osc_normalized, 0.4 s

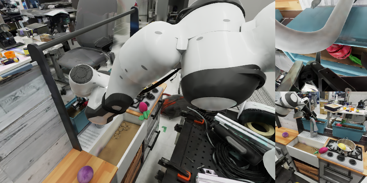R 821 24 160, 50 -35 -79, 13 93 -34, 74. Camera 282 445 695, 39 -70 -60, -87 -49 0

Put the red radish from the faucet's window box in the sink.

[-0.033, -0.045, -0.031, -0.010, 0.055, -0.049, -0.63]
